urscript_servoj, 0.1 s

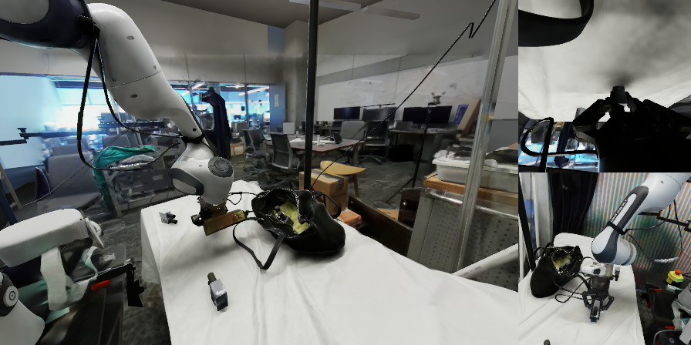R joints -18 28 29 -134 54 152 -135, 479 179 25, -2 58 -82, -100 -3 0, 28. Camera 319 -472 435, 51 81 -30, 84 -54 -4
servoj([-0.3149, 0.4851, 0.4997, -2.3315, 0.9394, 2.6477, -2.3578])
rq_move(173)

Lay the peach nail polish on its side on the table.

servoj([-0.3125, 0.4723, 0.4985, -2.3372, 0.9337, 2.6443, -2.3489])
rq_move(255)
